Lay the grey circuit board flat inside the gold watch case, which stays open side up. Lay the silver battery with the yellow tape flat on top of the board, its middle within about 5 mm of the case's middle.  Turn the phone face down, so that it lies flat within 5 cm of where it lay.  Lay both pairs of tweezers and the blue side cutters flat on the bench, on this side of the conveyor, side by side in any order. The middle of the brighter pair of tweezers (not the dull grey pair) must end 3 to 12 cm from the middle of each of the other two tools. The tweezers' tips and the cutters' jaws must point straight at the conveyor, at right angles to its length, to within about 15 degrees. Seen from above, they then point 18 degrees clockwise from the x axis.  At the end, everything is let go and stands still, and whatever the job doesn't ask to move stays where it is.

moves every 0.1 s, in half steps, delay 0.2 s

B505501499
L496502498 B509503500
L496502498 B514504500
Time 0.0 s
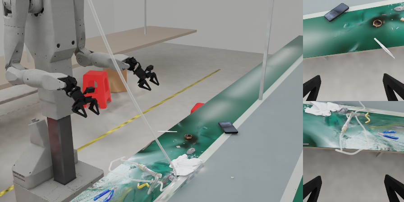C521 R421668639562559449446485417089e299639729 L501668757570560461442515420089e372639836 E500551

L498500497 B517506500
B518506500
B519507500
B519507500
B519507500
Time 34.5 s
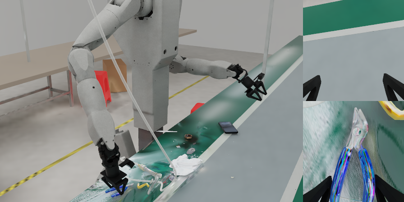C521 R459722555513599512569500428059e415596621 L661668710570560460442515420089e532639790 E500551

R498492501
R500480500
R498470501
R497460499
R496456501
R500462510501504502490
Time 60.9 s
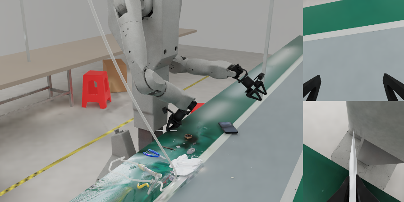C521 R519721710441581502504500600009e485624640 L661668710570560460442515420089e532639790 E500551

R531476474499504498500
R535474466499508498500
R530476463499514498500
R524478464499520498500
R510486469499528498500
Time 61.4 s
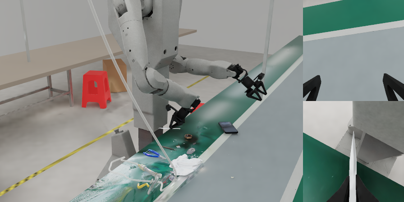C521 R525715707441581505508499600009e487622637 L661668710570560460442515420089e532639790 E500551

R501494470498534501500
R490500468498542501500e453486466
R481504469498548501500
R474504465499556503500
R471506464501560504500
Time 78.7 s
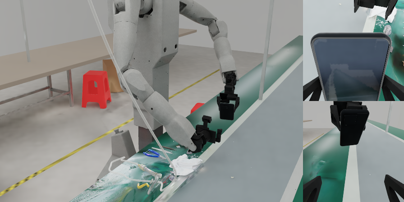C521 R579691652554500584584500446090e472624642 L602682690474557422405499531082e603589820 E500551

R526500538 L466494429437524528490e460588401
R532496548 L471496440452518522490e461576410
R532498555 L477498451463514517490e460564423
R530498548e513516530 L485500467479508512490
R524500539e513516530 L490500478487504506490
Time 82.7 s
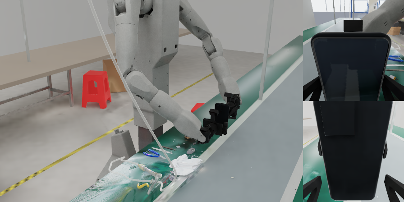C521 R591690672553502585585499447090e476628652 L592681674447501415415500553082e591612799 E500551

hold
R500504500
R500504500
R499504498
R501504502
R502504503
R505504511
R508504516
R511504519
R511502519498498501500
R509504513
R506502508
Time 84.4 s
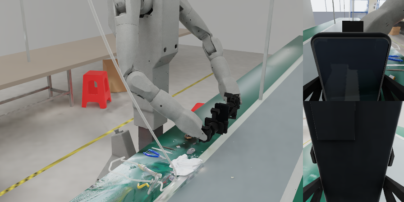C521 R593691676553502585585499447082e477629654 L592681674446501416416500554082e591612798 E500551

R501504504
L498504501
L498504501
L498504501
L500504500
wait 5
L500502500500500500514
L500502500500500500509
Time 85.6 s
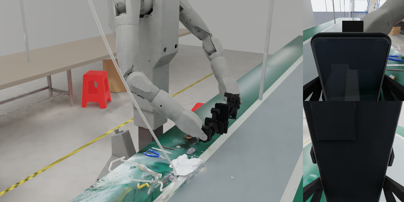C521 R593691676553503585585499447082e477629654 L592681674446501416416500554082e591612798 E500551

L504504507500500500508
R502500496 L509508513503500498500
R502500496 L518508531507500496500e495500528
L530508548512500492500e497494543
R502504506492498503490 L549512576518498491500
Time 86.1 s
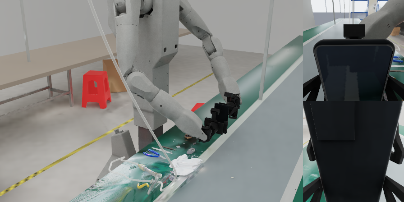C521 R593691677553503585585500447082e477629655 L592680674446501416416500554089e591611800 E500551

R502506513486494507490 L559518598521498488500
R512500521477494513490 L573516620526500485500
R515500526468492517490 L580514629529498483500
R522500536458490521490 L590508637532498479500e515440591
R528500541451488521490 L595508645533500478500e510440587
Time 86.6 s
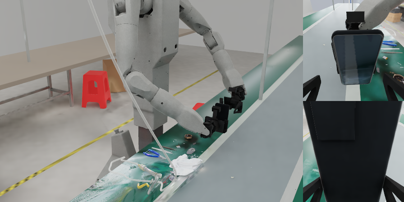C521 R594693682549518585587501450082e475629653 L604681693447519417416500554089e594603814 E500551

R535506551444486524490 L592510650534500479500
R539512558437484525490 L583518656535500481500
R544522562434484523490 L583512644534500482500
R552524566432482521490e599496529 L583506634531498482500
R553528568436484519490e611494546 L576502613525498483500
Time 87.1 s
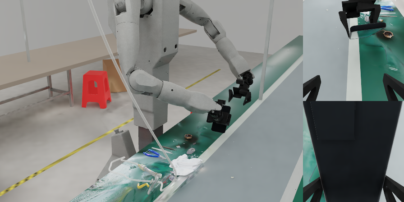C521 R597701694527569567592502461082e481626649 L626682727453549427416500554089e598588832 E500551

R551534572439484517490 L564504602522500485500e495474532
R546536561444486514490 L545506578518500490500e494486523
R542538549447488511490 L531512564514498493500
R539534536457490507490 L511518548512500497500
R535530530465492505490 L508512530508500497500
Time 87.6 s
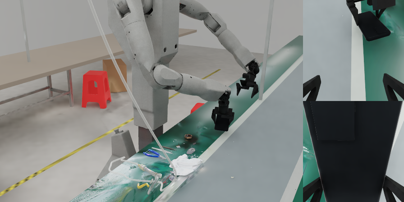C521 R603711711505597523597501474082e505623660 L643680749461567437416502554089e599578841 E500551

R528524520477496501490 L504508517
R519522511487498502490 L501510512
R512520499493500500490 L498510508
R511518491 L498510508
R508514490 L499508510
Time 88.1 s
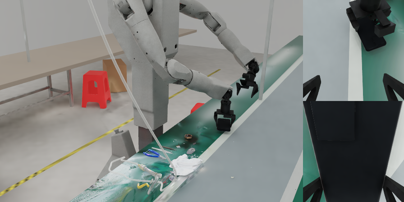C521 R607719717499600501598501479082e518620674 L644681753462569439416502554089e598577842 E500551

R505512497 L499508510
R504508499 L499508506
R504506499 L499506506
R504504499 L498506504
R506502498 L499506503
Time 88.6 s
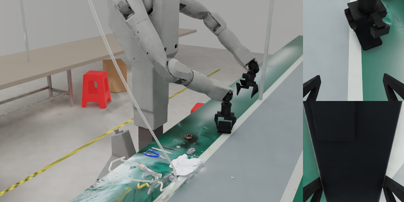C521 R608721715499600499598500479082e519620675 L644681754462570439416501554089e598577842 E500551

R506502498 L498506501
R506502498 L498504501
R503502501
R502504499
R502504499
hold
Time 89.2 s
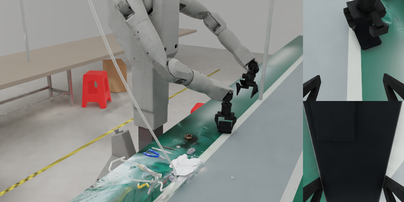C521 R609721715500600499598500479082e519620676 L644681754462570440416501554089e598577842 E500551

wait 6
R500502500500500500514
R500502500500500500510
R500498500500500500508
R499494498
R498474497
R494458492 L500504500
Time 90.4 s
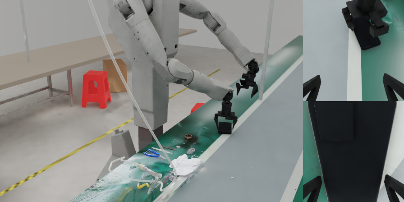C521 R609720716500600499598500479089e519620675 L644681754463570440416501553089e598577842 E500551

R490450478499502498500
R483450468497506499500
R455474451498512501460
R435494440498516501460
R408512420498522501460e395532438
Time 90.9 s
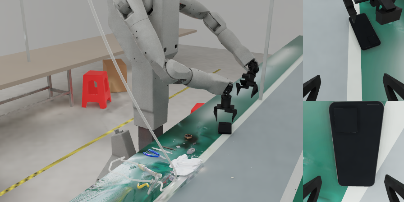C521 R607708716501600500597499477082e515620666 L644682754463570440416501553089e598577842 E500551

R383524412499526503476e372536442
R361532408501528504492
R349532404501530504500
R354526401501532504500e338520457
R356522397499532503500e333514470
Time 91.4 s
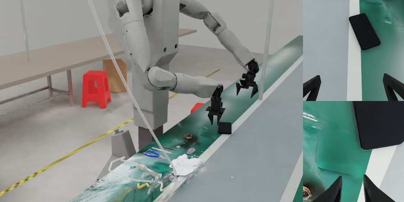C521 R587708698502600500591498459030e493625652 L644682754463570440416501553089e598577842 E500551

R363528407499528503500e345510484
R366532419501526504500e357506492
R394536439501520504500e390504504
R422534459501512504500e422506514
R459528479501504504500
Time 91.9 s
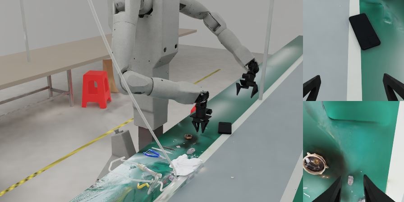C521 R563711678502600500580499440030e464627647 L644682754463570440416501553089e598577842 E500551

R485522496
R498518494e493514526
R498518494e491516533
R492518503
R484520516
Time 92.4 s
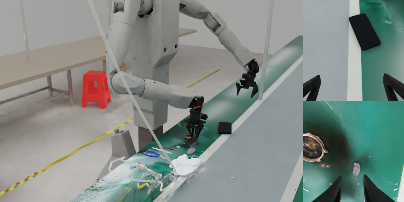C521 R558715672502600499577498437030e455628650 L644682754462570440416501554089e598577842 E500551

R488514508
R494508499e493508514
R494506499e493508514
R493508504
R493508504
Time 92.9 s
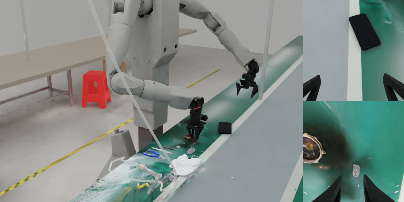C521 R557716672501600500577499437030e455629654 L644682754462570440416501554089e598577842 E500551

R496506498
R499504496
hold
hold
hold
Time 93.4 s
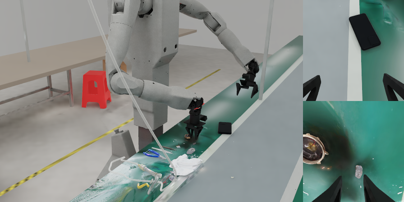C521 R556717673500600500577500437030e454630655 L644682754462570440416501554089e598577842 E500551

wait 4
R500504500
R500506500
R501512497e495512528
R502516496e494516538
R499522503
R497526509
R499524498
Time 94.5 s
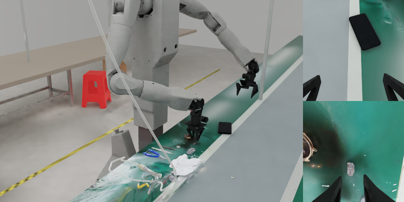C521 R557718670501600499577499436030e454631659 L644682754462570440416501554089e598577842 E500551

R503522493e501512531
R504518495e500514536
R502516506
R497512514
R499508506
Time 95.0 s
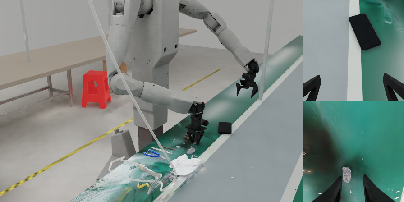C521 R558722668501600499577499436030e455633664 L644682754462570440416501554089e598577842 E500551

R500504500500500500470e497508524
R500504500500500500470e496510529
R500506510502500499485
R498506511502500499489
R500504500500500500489
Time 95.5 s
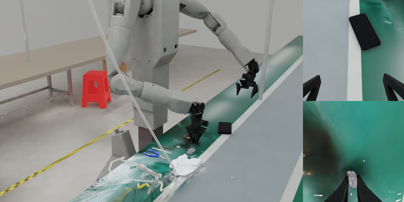C521 R558723669501600499577499436012e455634668 L644682754462570440416501554089e598577842 E500551

R500504500500500500489
Re497506514
Re499506513
R499504506
hold
hold
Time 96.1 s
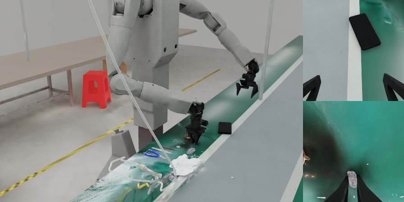C521 R557723670501600500577499436012e454634670 L644682754462570440416501554089e598577842 E500551

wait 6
R500502500
R500500500
R500496500
R499494498e495506518
R501496497e497508524
R504498502
R505498504
R506498498
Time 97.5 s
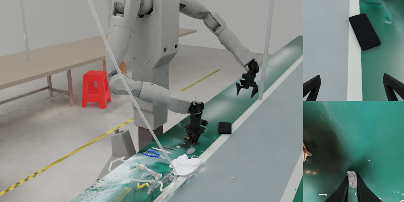C521 R556723670500600500577500436012e453634673 L644682754462570440416501554089e598577842 E500551

R505498497
R505500497
R505500497
R502500496
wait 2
R502504499
R500504500
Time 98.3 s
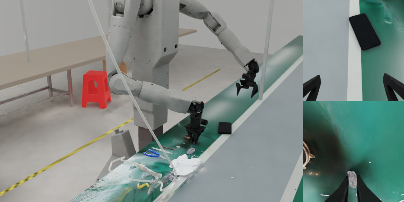C521 R557722670500600500577500436012e453634673 L644682754462570440416501554089e598577842 E500551

R499504498
R499504498
R500504500
R500496500
R500490500
R501472502
R497458502e484504508
R487456521e472504523
R474466547
R456488581503502501490
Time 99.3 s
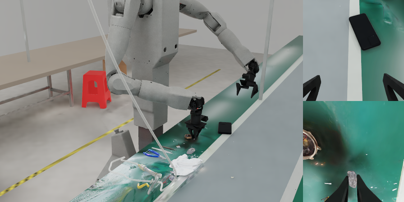C521 R557715670501600499577499437012e451634674 L644682754462570440416501554089e598577842 E500551

R446502592e450502570
R449512582e456502585
R457516587
R479516558504502502490
R495516525e499504556
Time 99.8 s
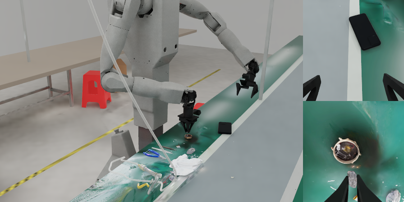C521 R547712686500600499576499436012e442634686 L644682754462570440416501554089e598577842 E500551

R511516498e510506544
R511518502
R502520513
R504516499
R506510498
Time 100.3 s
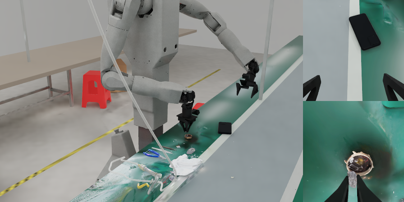C521 R547715691500600499576500435012e442634695 L644682754462570440416501554089e598577842 E500551

R506504498
R506502498
R504502499
R504502499
R504504499
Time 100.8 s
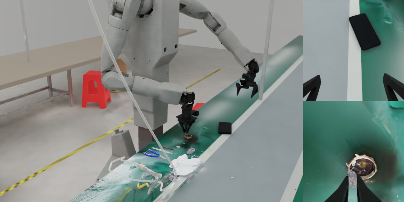C521 R546717691499600500576500435012e442634695 L644682754462570440416501554089e598577842 E500551

R504504499
R502504499
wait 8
R500504500
R502506499
R505510497e504504509
R508514494e510504518
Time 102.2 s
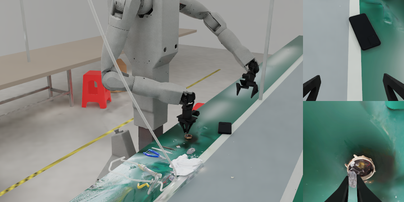C521 R547717691500600500576500435012e443634695 L644682754462570440416501554089e598577842 E500551

R511516495
R509516499
R508516497
R510512493
R508508494
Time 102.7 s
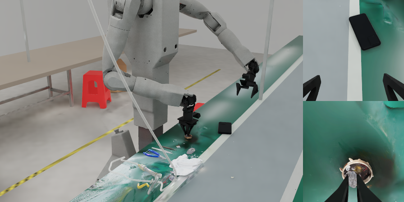C521 R548720690499600500576501435012e445634697 L644682754462570440416501554089e598577842 E500551

R505504497
R503504501
R503504501
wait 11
R500502500502500499514
R500502500502500499508
R500498500499500498506
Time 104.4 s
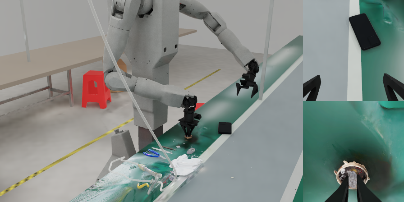C521 R550721689500600500576500435012e446635697 L644682754462570440416501554089e598577842 E500551

R498496501
R497480499
R499466498
R491460490500494500500e482500502
R483462485500486500500e477498494
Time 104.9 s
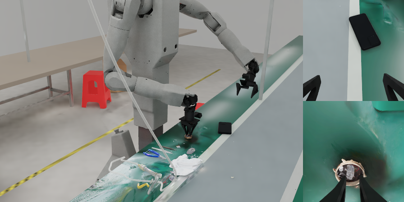C521 R551718689501600500576500435019e446635696 L644682754462570440416501554089e598577842 E500551

R469478475500472500517
R461492456498460501517
R446504435497448502509
R445506429498444501500
R464502443497462499500
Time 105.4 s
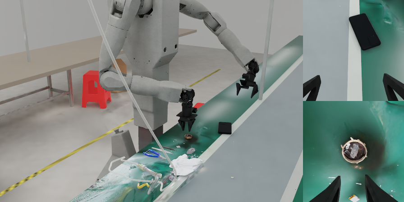C521 R545711684501600501589500455035e439633689 L644682754462570440416501554089e598577842 E500551

R466502443497462499500
R480502470499470498500
R465504456498462501500
R474504465498472501500
R469504451497468499500
